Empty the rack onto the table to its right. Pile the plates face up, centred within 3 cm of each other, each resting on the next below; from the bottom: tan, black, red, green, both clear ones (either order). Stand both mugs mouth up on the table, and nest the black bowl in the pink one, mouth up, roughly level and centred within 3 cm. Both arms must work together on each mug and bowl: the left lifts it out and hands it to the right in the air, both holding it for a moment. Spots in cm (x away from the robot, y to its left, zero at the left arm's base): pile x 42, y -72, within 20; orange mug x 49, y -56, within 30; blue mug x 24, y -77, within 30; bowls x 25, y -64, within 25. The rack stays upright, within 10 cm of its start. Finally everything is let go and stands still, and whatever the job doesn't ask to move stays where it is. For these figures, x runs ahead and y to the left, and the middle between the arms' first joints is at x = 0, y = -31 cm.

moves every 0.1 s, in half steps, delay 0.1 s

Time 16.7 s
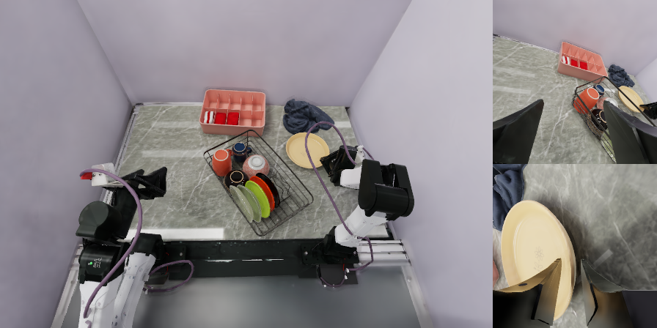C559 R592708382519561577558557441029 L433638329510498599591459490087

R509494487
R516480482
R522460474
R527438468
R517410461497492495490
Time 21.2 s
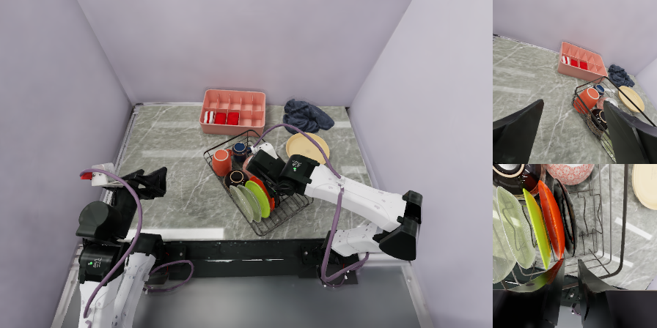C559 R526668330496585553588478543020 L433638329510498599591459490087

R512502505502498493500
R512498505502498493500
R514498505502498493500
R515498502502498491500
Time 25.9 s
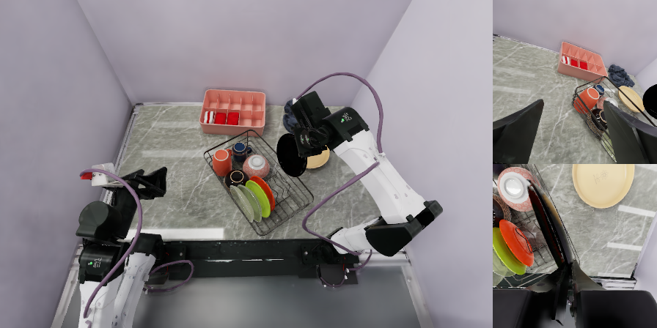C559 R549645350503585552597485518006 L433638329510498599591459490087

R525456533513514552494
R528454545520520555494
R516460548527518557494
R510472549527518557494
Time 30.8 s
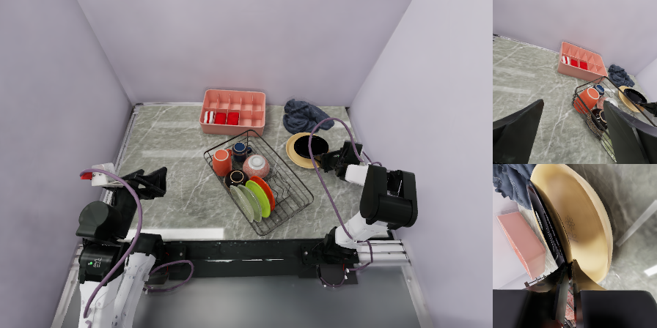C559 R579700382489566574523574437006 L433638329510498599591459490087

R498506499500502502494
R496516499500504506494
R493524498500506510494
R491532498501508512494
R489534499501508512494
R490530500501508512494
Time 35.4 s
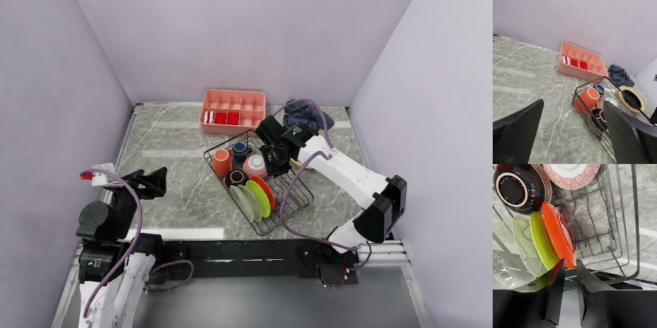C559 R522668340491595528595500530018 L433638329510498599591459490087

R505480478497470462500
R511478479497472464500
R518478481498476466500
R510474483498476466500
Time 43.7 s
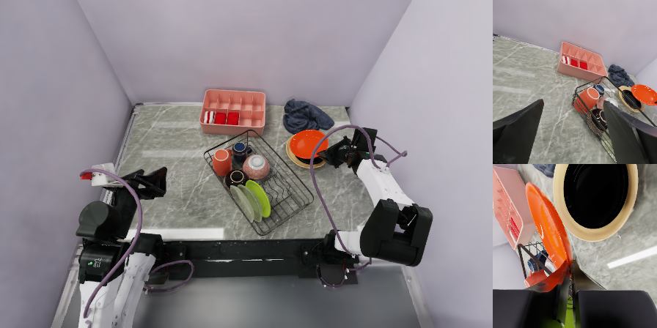C559 R575681372482569570550568445005 L433638329510498599591459490087

R515540552516526525495
R515534550517524520495
R514524548519522518495
R511516545520518516495
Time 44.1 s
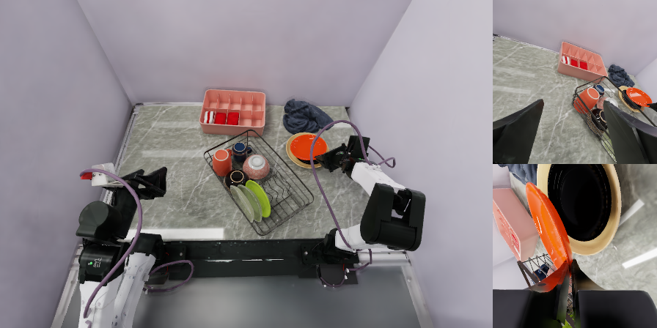C559 R577692375485570569536569438005 L433638329510498599591459490087

R510506541520516514495
R507492535521510509495
R506488532521508509495
R503490530518506508495
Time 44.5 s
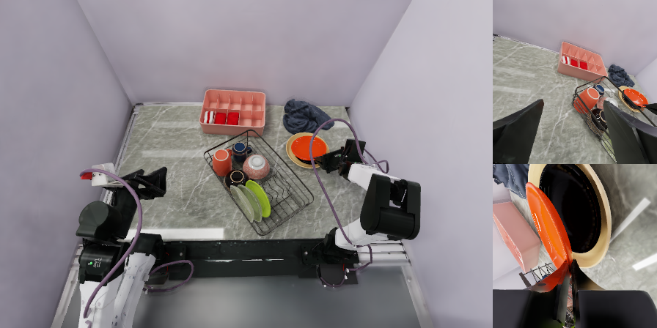C559 R578696378487569571529571436005 L433638329510498599591459490087

R502496526516506508495
R501500522515506509495
R499500521515504509495
R499496523516504508495
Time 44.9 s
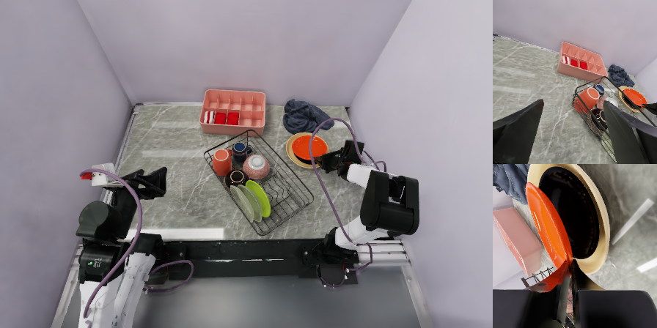C559 R579699379489569571526571435005 L433638329510498599591459490087

R499494523516504506495
R499488521516502506495
R497482519516500504495
R496480517516498504495
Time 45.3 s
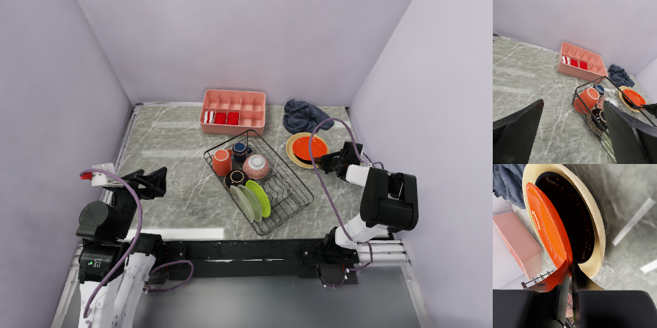C559 R580701379490569571523571434005 L433638329510498599591459490087

R494480518516498504495
R496480517516498504495
R496480517516498504495
R496480516516498504495
R493484512514496505495
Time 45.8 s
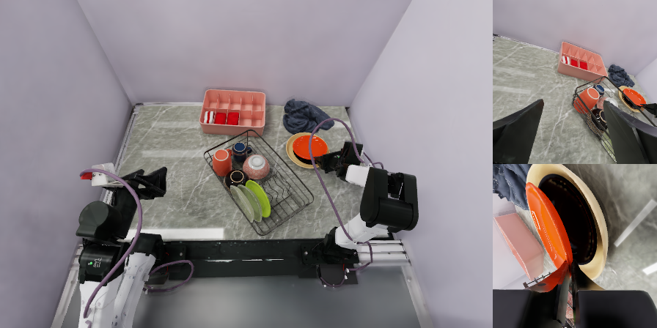C559 R580700380490567573523573436005 L433638329510498599591459490087

R494486510509496504495
R498490509507498502495
R501494506
R502496501
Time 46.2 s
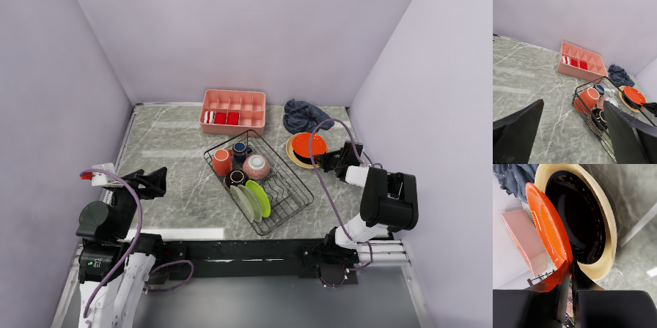C559 R579698382488564576522576439005 L433638329510498599591459490087

hold
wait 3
R500510498
R499520496499502504495
R499530496500504506495
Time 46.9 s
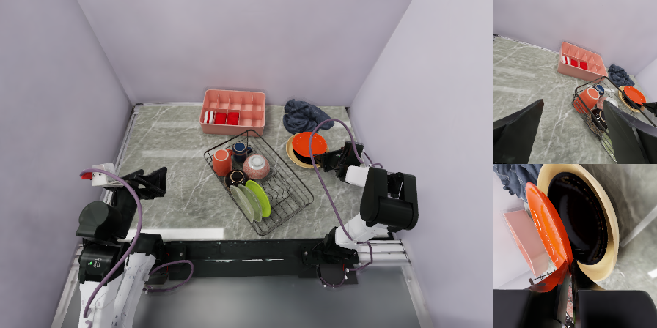C559 R579698382488563576522577440005 L433638329510498599591459490087

R499536494500504508495
R498532499502506508495
R497524503506504507495
R498510507507504504495
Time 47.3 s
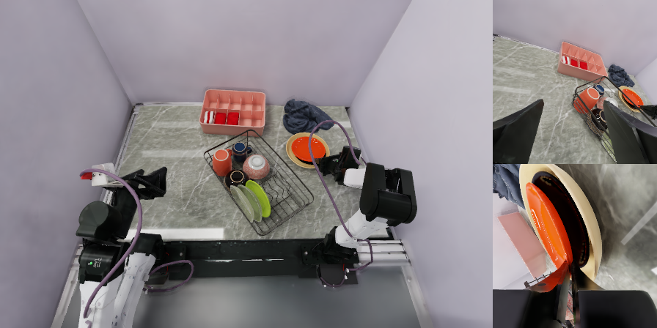C559 R579704380487564576517577438005 L433638329510498599591459490087

R499504504
R499502502502500501514
R499500502500500500513
R500502502500500500512
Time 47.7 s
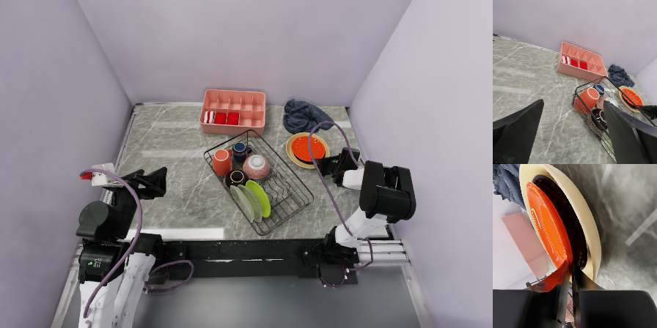C559 R579705381487562577516578440016 L433638329510498599591459490087

R500504500
hold
hold
hold
R505492488
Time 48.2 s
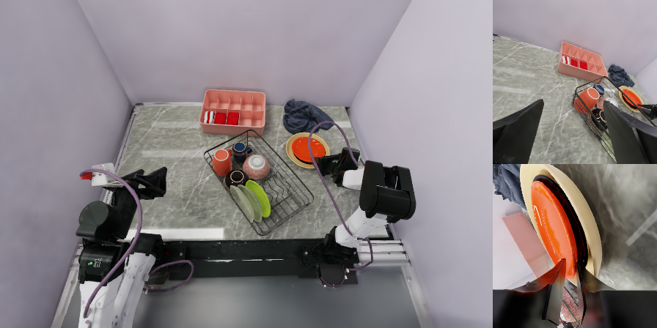C559 R579705381487563577516578439017 L433638329510498599591459490087

R509482477
R515464461
R516448449
R504418433500492492508
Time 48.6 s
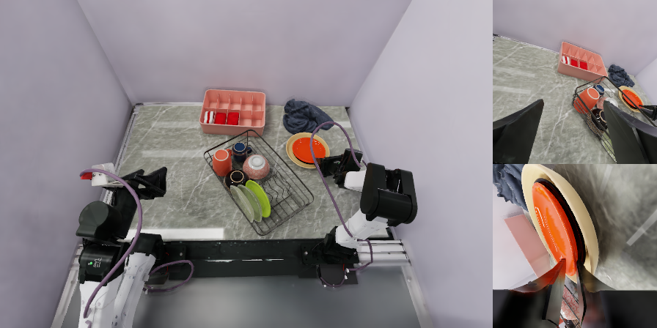C559 R581701378488562578513579440017 L433638329510498599591459490087

R490404418497486486508
R459404403490474476506
R440416393482468467500
R428430394476462461500
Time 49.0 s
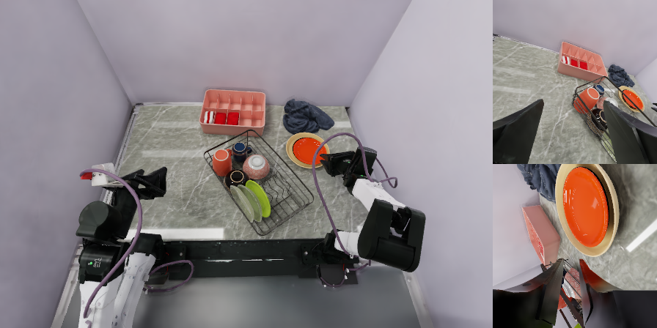C559 R579682368489557581524581446024 L433638329510498599591459490087

R423436398474460455500
R431444398476464452500
R439450396475466451500
R446456398477468448500
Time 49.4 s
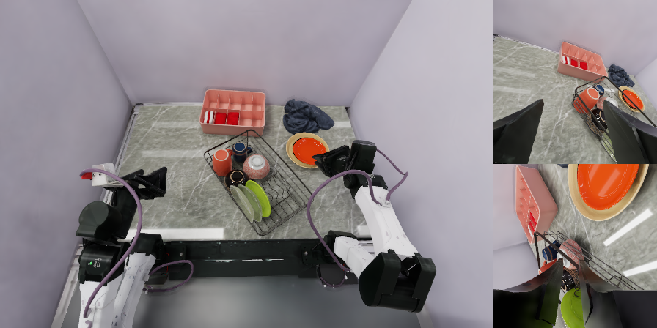C559 R565667357482562576550573452024 L433638329510498599591459490087

R453456402478470446500
R459466409482472443500
R467470416484474442500
R490488436486484454500
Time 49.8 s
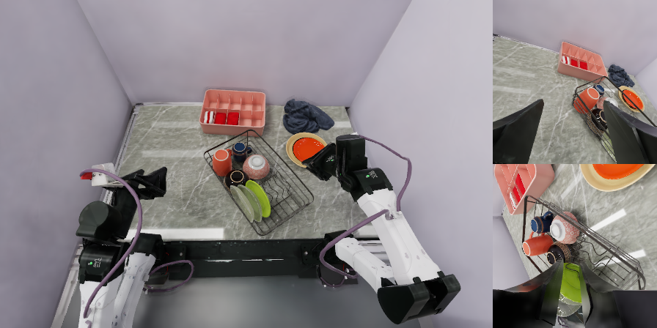C559 R551658346481569570572558462024 L433638329510498599591459490087

R495494446488486453500
R492500451489484449500
R473504451492474444500
R469506458495472446500
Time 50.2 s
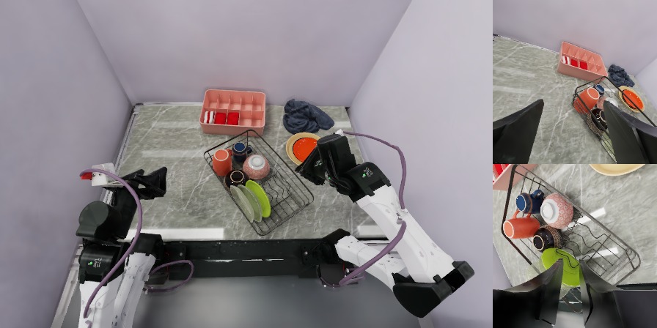C559 R544657339484575565586543472024 L433638329510498599591459490087

R479518466496476443500
R483524471498476443500
R481520472501474444500
R483514473502472444500
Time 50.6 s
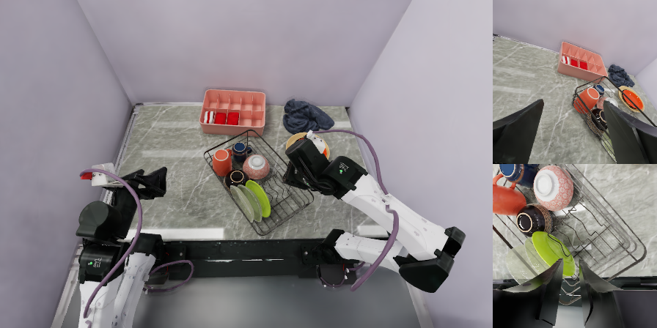C559 R534661333490580560597522487024 L433638329510498599591459490087

R483506471505470445500
R483502471504468443500
R484500469504466443500
R484498469504466443500
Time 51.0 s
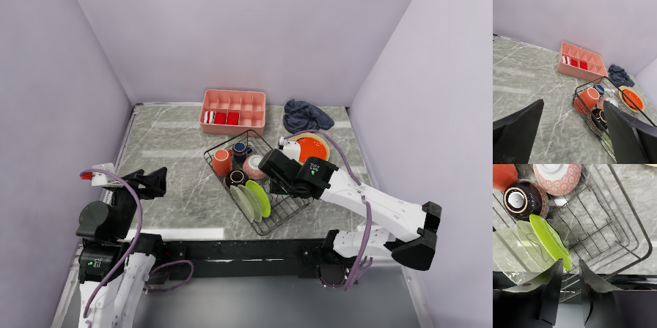C559 R525664328495582557600502505024 L433638329510498599591459490087

R487494466504464443500
R489492466504464443500
R506488476505474453500
R512486481505478455500
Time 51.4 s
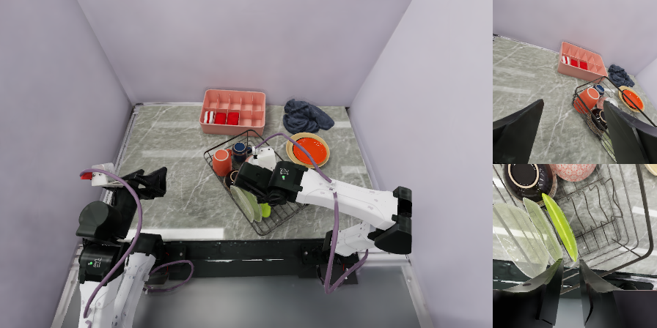C559 R517666322500583556596485523024 L433638329510498599591459490087

R517482484506480457500
R510480483506478459500
R515484486507480463500
R528490497507486469500
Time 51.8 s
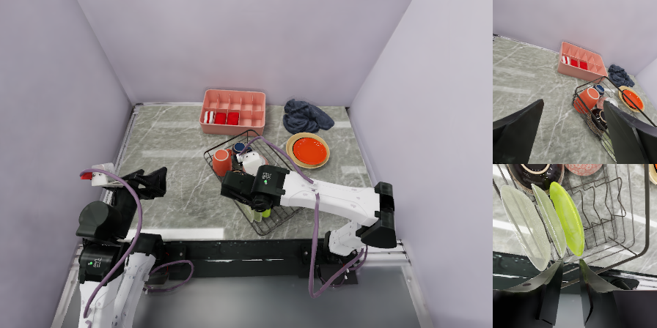C559 R513666319504583555592475531024 L433638329510498599591459490087

R535494508508490475500
R534496512509492477500
R534502514509494479500
R532508515509494479500
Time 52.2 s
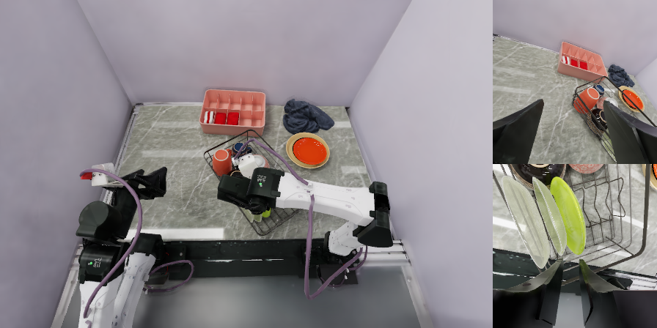C559 R513667319505583556590472534024 L433638329510498599591459490087

R533512517507494480500
R532506515507496480500
R532500515508496482500
R532496511508498482500
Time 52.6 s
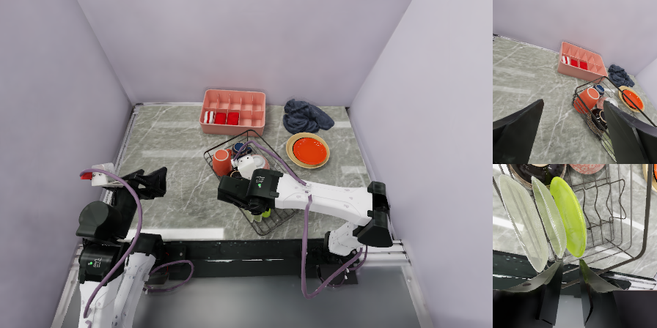C559 R513668320505583556589471535024 L433638329510498599591459490087

R532496511508498482500
R533496510508498482500
R533496510508498482500
R533498508506498482500
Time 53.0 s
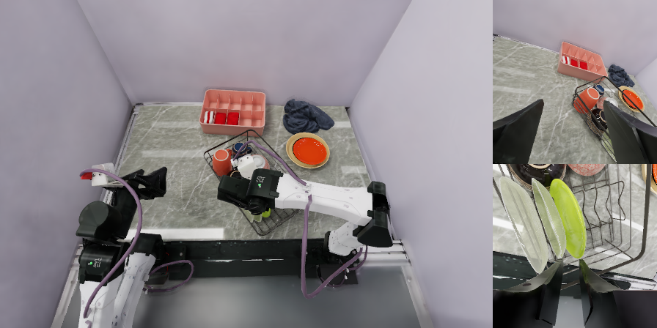C559 R514668320506582557588469535024 L433638329510498599591459490087

R528498505504498484500
R519498501502500491500
R510498500
R504500499
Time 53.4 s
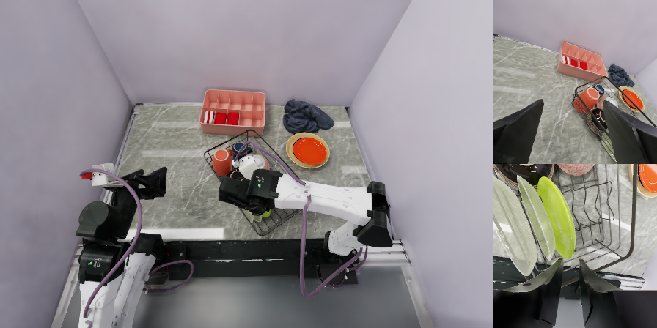C559 R517668321511580559586462535024 L433638329510498599591459490087

hold
hold
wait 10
R500510506
R501520514
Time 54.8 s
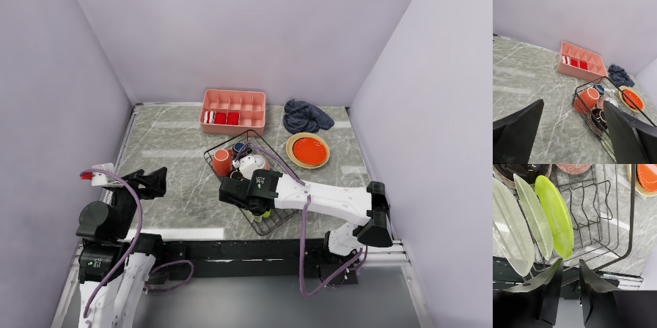C559 R518669321512580559586462535024 L433638329510498599591459490087

R505530519
R501532520
R499530519
R497528519
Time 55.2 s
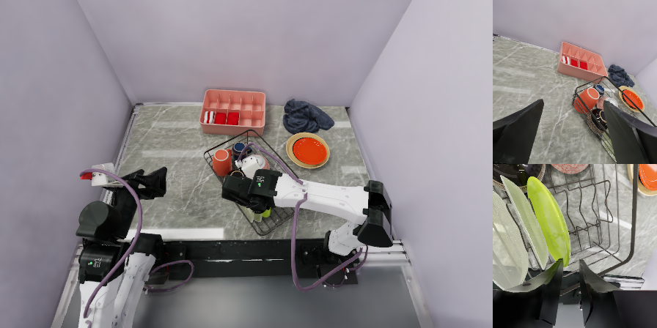C559 R520674324514580558586461533024 L433638329510498599591459490087

R498524517499496504500
R498522517499496504500
R494514510499496504500
R491506504499496504500
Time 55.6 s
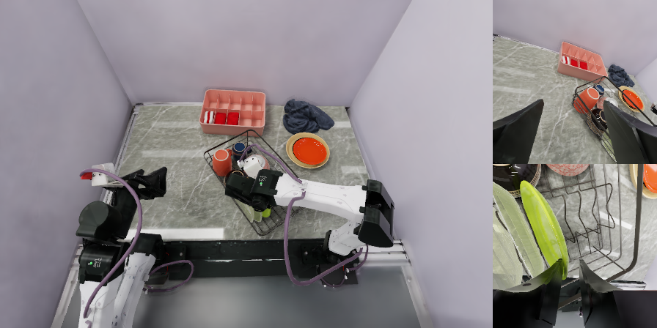C559 R521679327514580558586461533024 L433638329510498599591459490087

R487500499499496504500
R487500497
R489500497499496504475
R491500496499496502475
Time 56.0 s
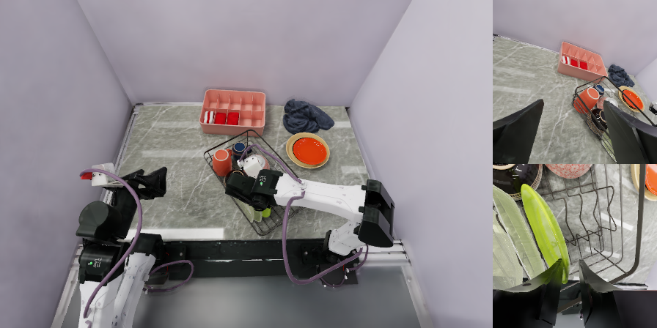C559 R521679327513580559586462533016 L433638329510498599591459490087

R491500496499496502484
R499498496500498498494
R499498496500498498494
R501498498500498498494
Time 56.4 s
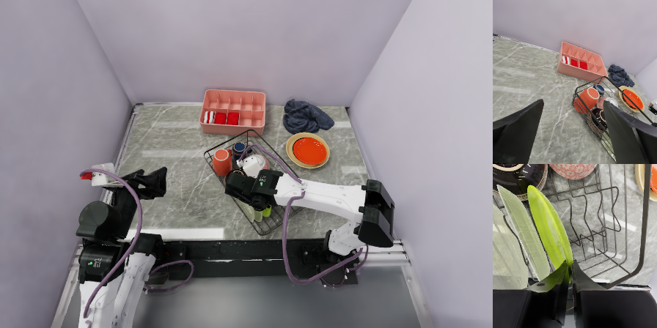C559 R520679327511580558587463534006 L433638329510498599591459490087

R504476501
R507452502
R522416513495498505494
R532382521491498515494
R552362534486500526494
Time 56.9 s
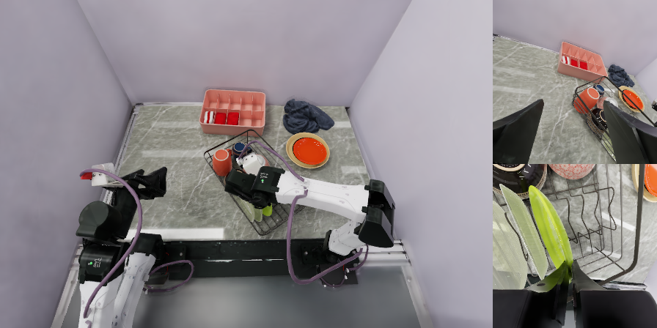C559 R520672328509582556587466535006 L433638329510498599591459490087

R567350539481500532494
R577374545486504534494
R571404544487508538494
R559442545494512541494
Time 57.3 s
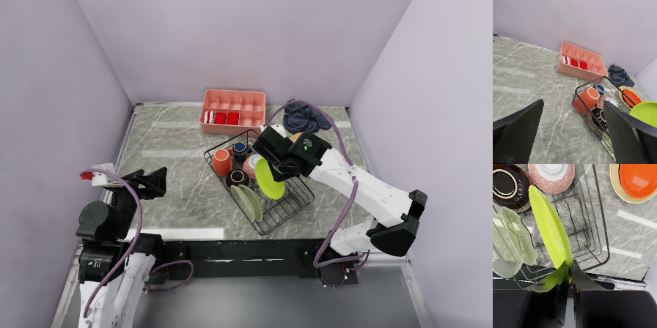C559 R533651338499585552595484528006 L433638329510498599591459490087

R548460552500518543494
R516472539504510534494
R509476545512512538494
R512482555514516540494
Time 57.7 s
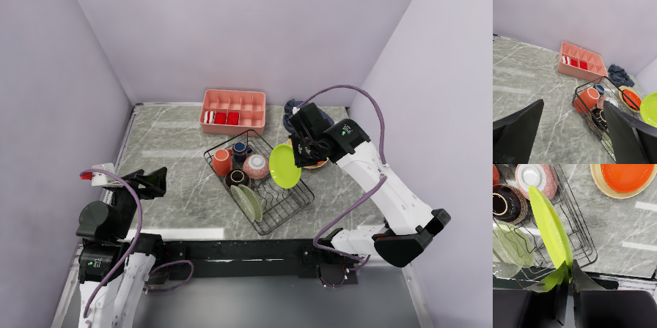C559 R543647343494586551599497517006 L433638329510498599591459490087

R525484568516526548494
R534478578521530550494
R524478579523528552494
R519480578526528553494
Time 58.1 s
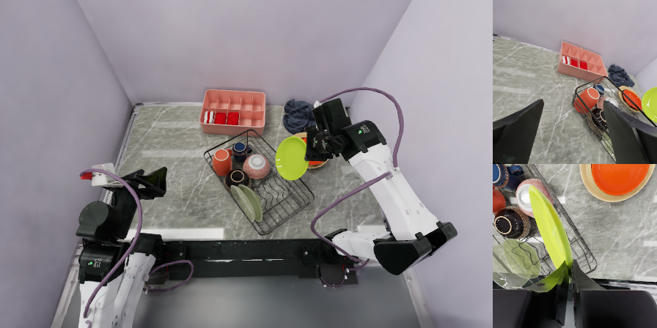C559 R554649350490583555599513498006 L433638329510498599591459490087

R517484578526530553494
R519486578528532555494
R519488576531532556494
R521490575532532556494
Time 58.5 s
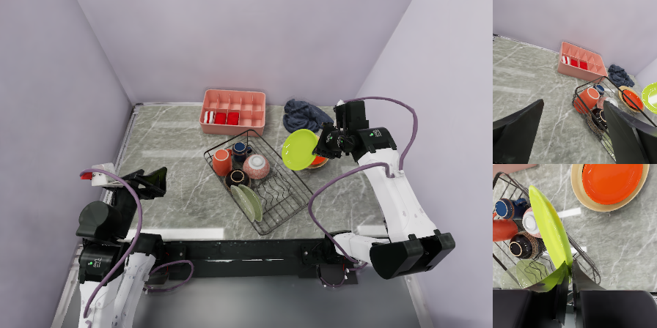C559 R562653357487578561593531480006 L433638329510498599591459490087

R519496576532534556494
R519502578532534554494
R517512578530534552494
R517518578529534550494
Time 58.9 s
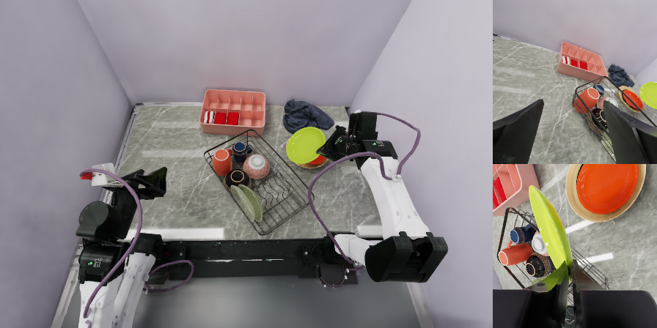C559 R569661363486573567579549463006 L433638329510498599591459490087

R509502568529524540494
R509506568526524537494
R509514570524524537494
R513524567519524536494
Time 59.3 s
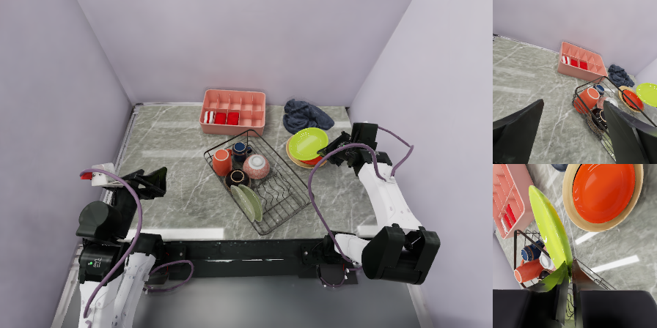C559 R572669368487568572564561454006 L433638329510498599591459490087

R514540565515524535494
R514538565515524535494
R515538566517524535494
R516540564516524533494
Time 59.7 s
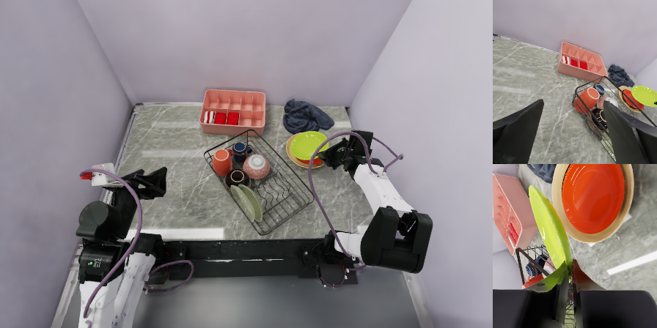C559 R576682372488569571549566443006 L433638329510498599591459490087

R513534561516522531494
R510522557517518527494
R507512554518514524494
R506502550519512520494
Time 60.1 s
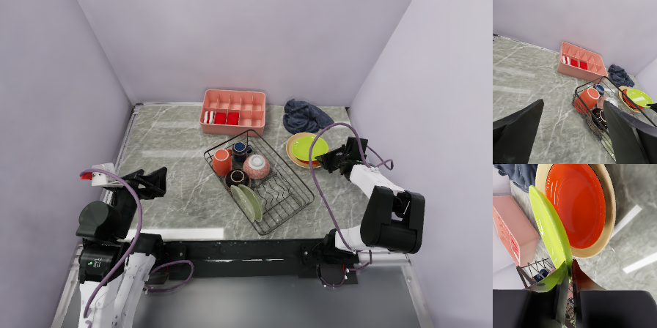C559 R578692375490570571535569437006 L433638329510498599591459490087

R500490543520506516494
R499488539518506514494
R500488535517504512494
R500496533514504513494
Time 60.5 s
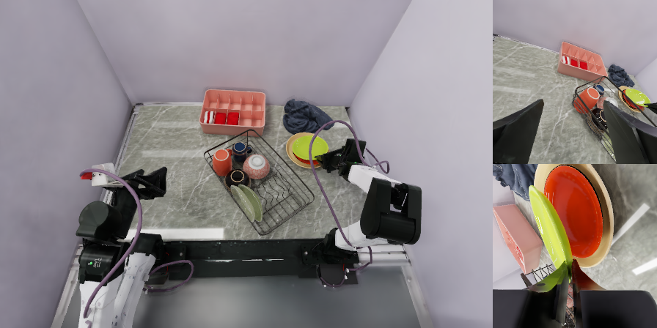C559 R579694378490568572530571437006 L433638329510498599591459490087

R501500529512504514494
R499500529512504514494
R499498529514504513494
R499494529514502513494
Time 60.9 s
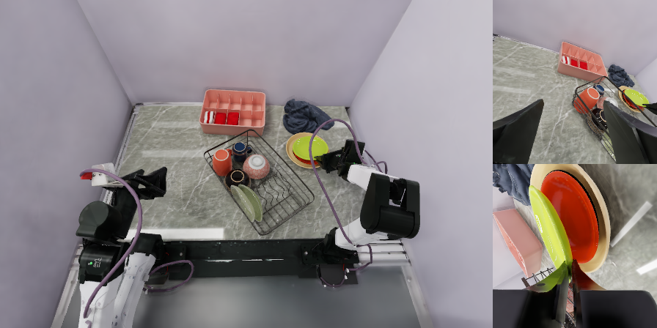C559 R580697379490569572526571435006 L433638329510498599591459490087

R499490527515502511494
R498484525515500509494
R496480524515500509494
R496480524515498509494
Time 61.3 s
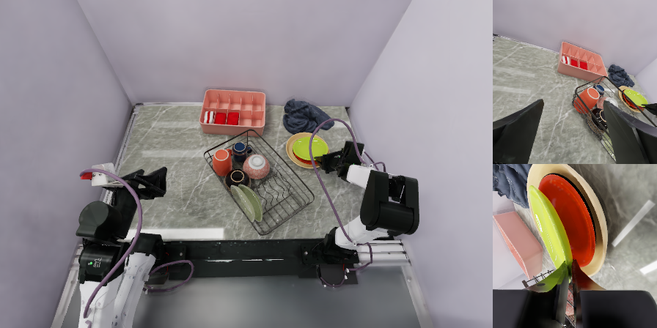C559 R580699379491569572525572435006 L433638329510498599591459490087

R496480524514498507494
R496480524514498507494
R495482522512498507494
R498484517512498505494
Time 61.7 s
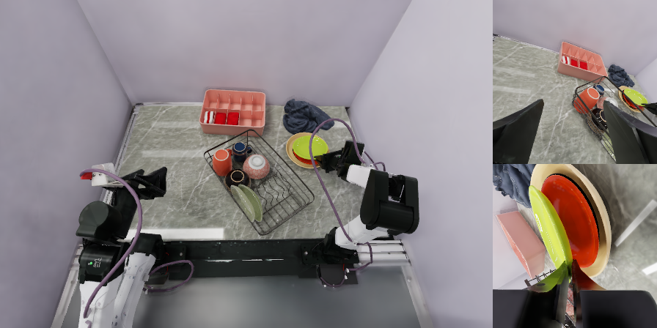C559 R579698380489567574523574437006 L433638329510498599591459490087

R499486513509500502494
R500490508
R499494504
hold
